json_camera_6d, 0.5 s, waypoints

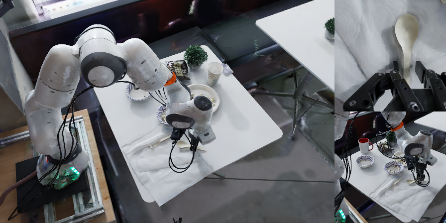R 128 165 1227, 0 58 82, 26 -79 56, 36. Camera 1115, 0 -58 -82
{"arm": {"position": [0.128, 0.165, 1.227], "rotation": [-0.966, -0.212, 0.149, 0.259, -0.788, 0.559], "gripper": 0.036}}

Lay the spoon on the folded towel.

{"arm": {"position": [0.128, 0.165, 1.227], "rotation": [-0.966, -0.212, 0.149, 0.259, -0.788, 0.558], "gripper": 0.000}}
